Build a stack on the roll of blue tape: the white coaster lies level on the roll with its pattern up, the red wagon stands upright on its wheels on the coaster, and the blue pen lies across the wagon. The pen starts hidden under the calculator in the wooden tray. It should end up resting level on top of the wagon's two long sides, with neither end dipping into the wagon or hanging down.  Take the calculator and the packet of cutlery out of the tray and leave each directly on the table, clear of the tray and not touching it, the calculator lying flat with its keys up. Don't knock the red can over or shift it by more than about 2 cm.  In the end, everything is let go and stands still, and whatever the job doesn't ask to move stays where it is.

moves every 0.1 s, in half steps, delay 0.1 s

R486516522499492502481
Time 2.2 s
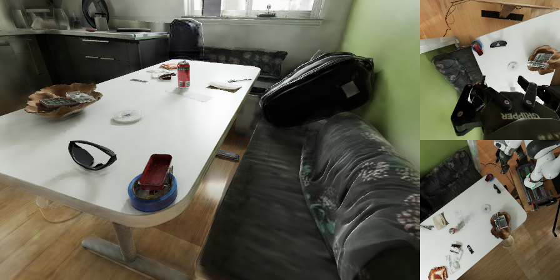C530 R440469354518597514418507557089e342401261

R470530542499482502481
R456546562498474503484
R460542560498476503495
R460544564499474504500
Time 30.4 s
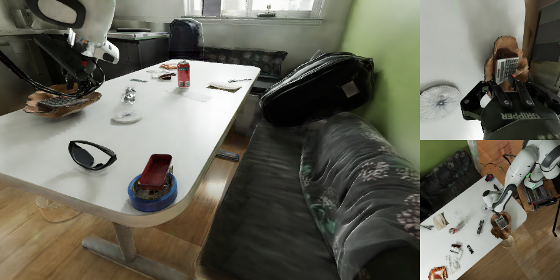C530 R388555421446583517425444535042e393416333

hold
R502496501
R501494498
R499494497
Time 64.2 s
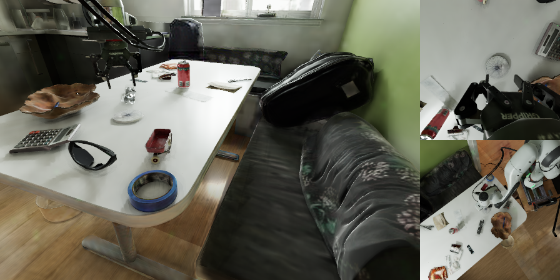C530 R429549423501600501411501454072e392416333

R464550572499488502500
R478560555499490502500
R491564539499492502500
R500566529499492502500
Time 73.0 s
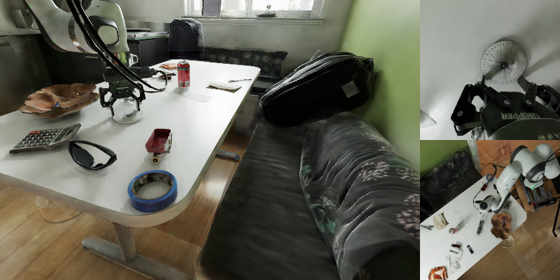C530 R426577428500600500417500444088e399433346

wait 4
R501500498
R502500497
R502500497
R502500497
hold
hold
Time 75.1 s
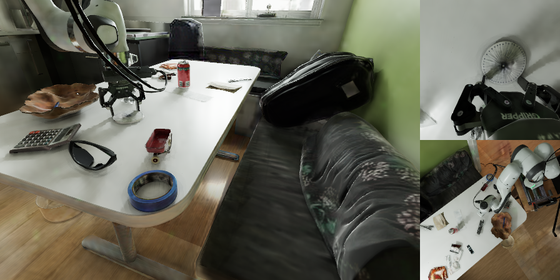C530 R426576428500600500417500444088e398431344

R510366481500514500490
R518342459497522501490
R523370429495524504490
R527406412497522505490
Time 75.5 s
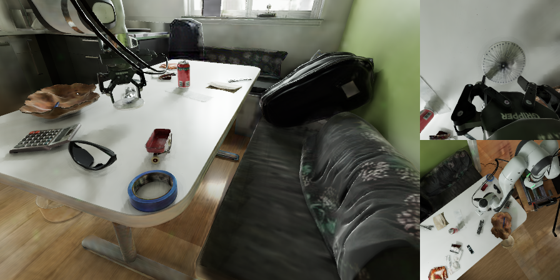C530 R431559426503600502414503448088e396423338

R526442402496522507490
R515470423496516507490
R517484427497514508490
R520490429500514507490
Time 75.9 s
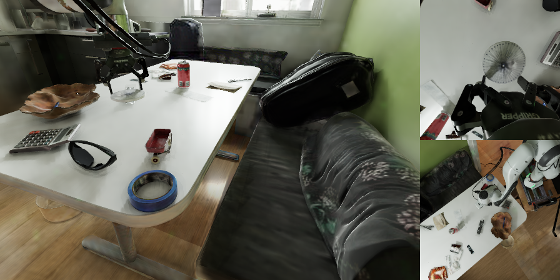C530 R437552413503600500410502456088e395414329

R528490425501516506490
R527490441502512504490
R530488441503512502490
R531486439505512503490
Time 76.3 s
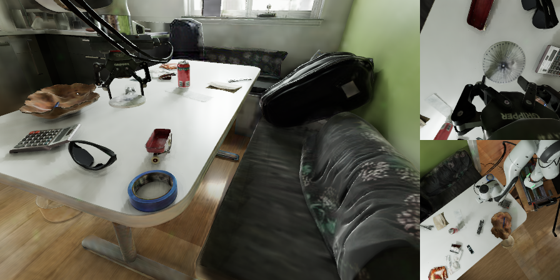C530 R442553402502600498408501462088e395411325

R536488431505514503490
R530486443503512502490
R534486441503512502490
R534486441503512502490
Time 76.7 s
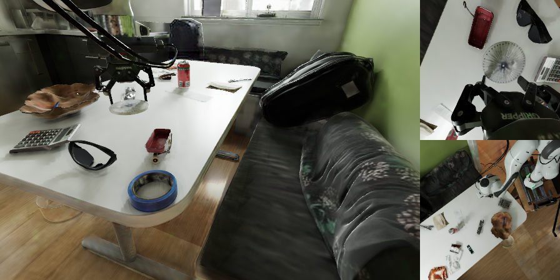C530 R447553391501600498406501467088e395409321

R539488434505514503490
R534488448505512503490
R536488445506512502490
R538488443504512501490
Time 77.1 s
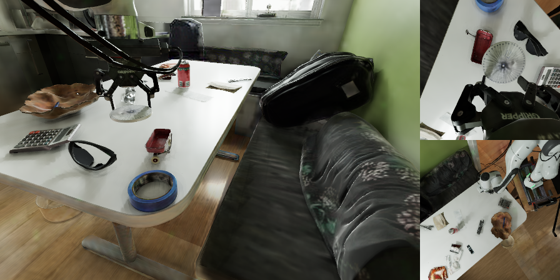C530 R453553379501600498404500474088e396407317

R541488434504514501490
R533486450503510502490
R537486448504512501490
R539486444506512502490
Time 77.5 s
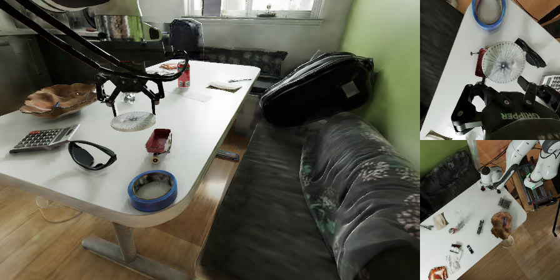C530 R458553370501600498402500478088e397406314

R545488436506514502490
R539488449504512501490
R541488446504512501490
R541488446504512501490
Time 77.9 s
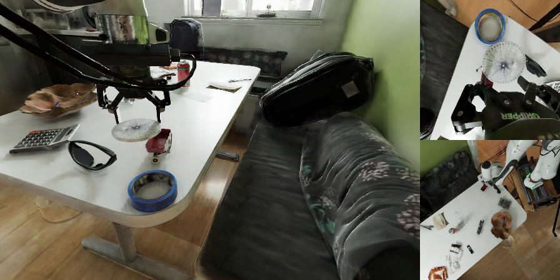C530 R465553358500600498401500485088e397405310

R545488439504512501490
R539488452504510501490
R540500450504512501490
R541510448504512501490
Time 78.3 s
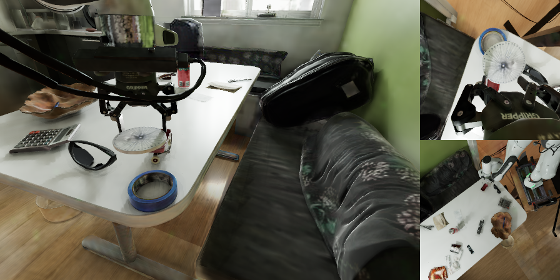C530 R469553349500600498400500490088e399405308

R546522442506514499490
R540520457504510501490
R534540474504510501490
R526552493504510501490
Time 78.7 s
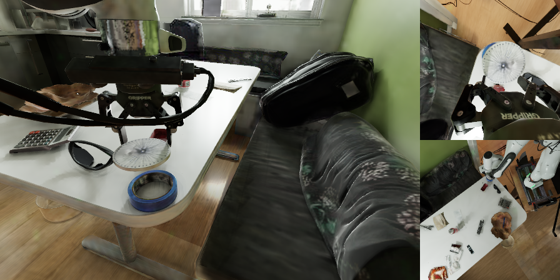C530 R474556339501600498400500496088e402406306

R523560505504510501490
R521560509504508501490
R523554508504508501490
R525544509504508501490
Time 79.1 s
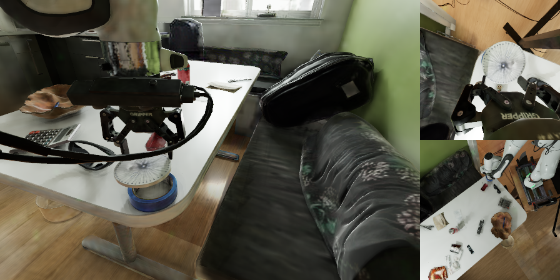C530 R473562338500600498400500498088e405409307

R527532510504508501490
R527526513504506501490
R528524516504506501490
R528526519
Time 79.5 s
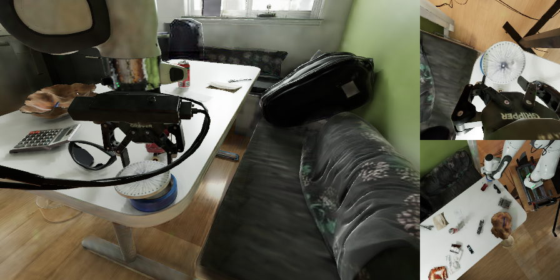C530 R473566337500600499400500500088e408411308

R528528519
R526526519
R526522519
R526516519
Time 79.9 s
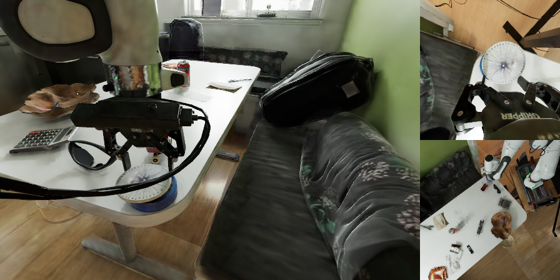C530 R473568337500600499400500501088e409412309

R526512519
R526508519
R526508519
R522508517
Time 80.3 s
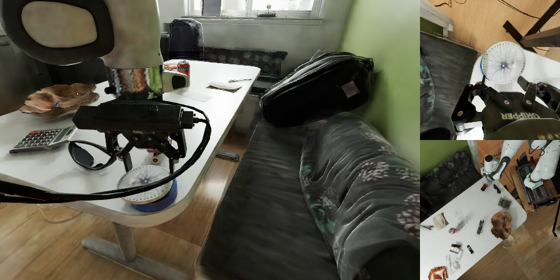C530 R475569338501600499400501502088e410413309

R514508512
R506506506
hold
hold
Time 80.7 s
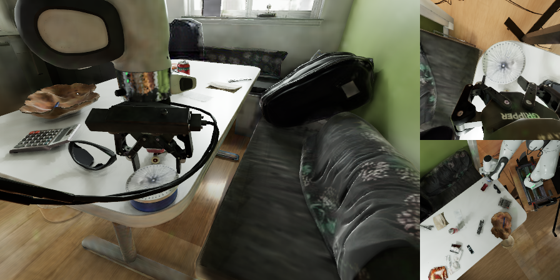C530 R477570340501600501400501502088e412415310

R495496497
R495496497
R495496497
R494496498
R494496498
R494496498
R497494498
R497494498
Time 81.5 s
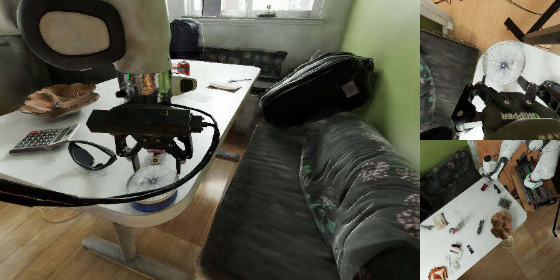C530 R477570339500600501400500502088e412415310

R498494499
R498494499500500500514
R498496499
R498496499
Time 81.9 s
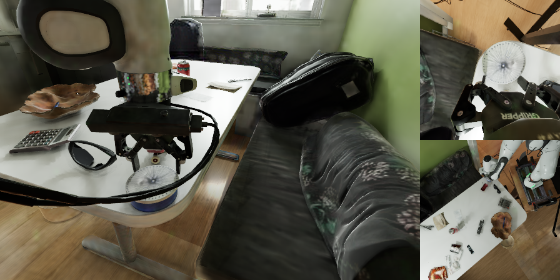C530 R477570339500600501400500502089e412415310

hold
R497500498
R495504497
R495504497
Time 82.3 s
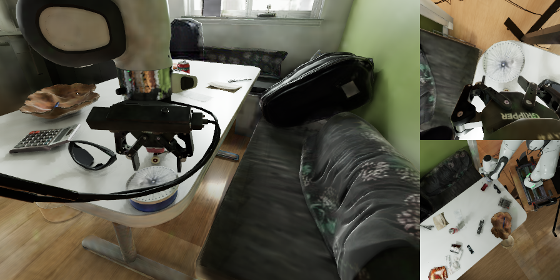C530 R477569340500600501400500502089e412414310

R497504498
hold
hold
hold
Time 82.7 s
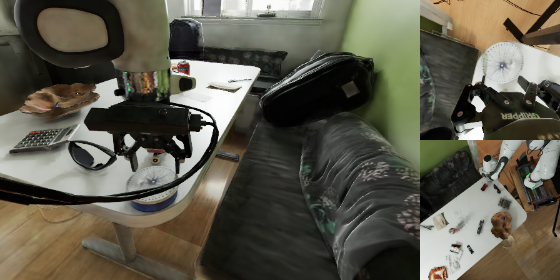C530 R476569340500600501400500502089e410413310

hold
R503496507
R502492511
R501450527
R501410542
R496386572
R489378596498500499500
R483408609
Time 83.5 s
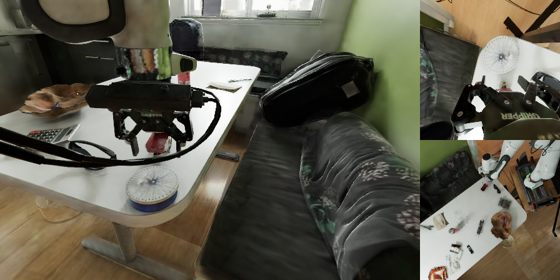C530 R476557347500600502400500501089e405410309

R480446607
R483478592
R493498565494502501500
R501508553494502501500
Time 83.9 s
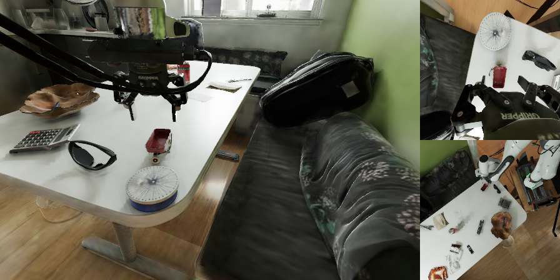C530 R471549363500600503400500500089e399406311

R508514546493502500500
R509518544493502500500
R509520544493502500500
R510520540496502499500
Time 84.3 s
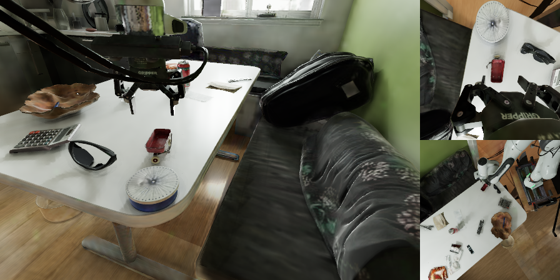C530 R470549367500600502400500499089e399407312

R510520535496502499500
R512518529494502498500
R512518529494504498500
R512518529494504498500
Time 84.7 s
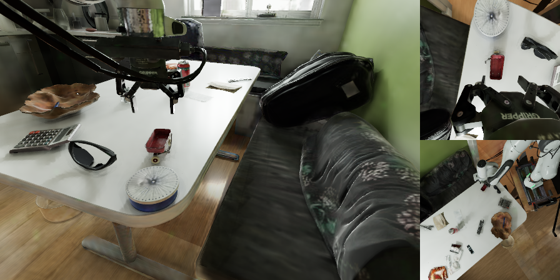C530 R469550371500600502400500500089e399408314

R510516528496502499500
R513516520
R513516516494502498500
R514514512494502498500
